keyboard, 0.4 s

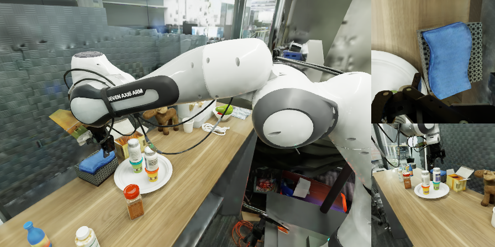R -312 410 529, -20 97 11, -81 -22 54, 82. Camera 530, 0 49 87, 100 0 0

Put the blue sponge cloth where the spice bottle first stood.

> s1
